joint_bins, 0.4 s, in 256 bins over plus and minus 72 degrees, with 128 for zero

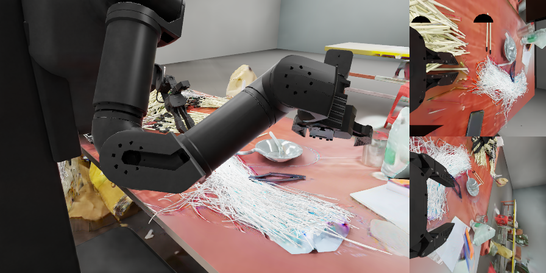R joints 27 -21 -49 -133 -10 52 63, 372 -438 231, 74 34 -58, 41 -91 -3, 108. L joints -42 48 -60 -60 15 -8 -64, 451 217 21, 1 -63 -78, -100 -1 0, 24. Camera -306 -758 528, 60 69 -39, 75 -66 0

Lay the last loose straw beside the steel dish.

128 128 128 128 128 128 128 255 128 128 128 128 128 128 128 47
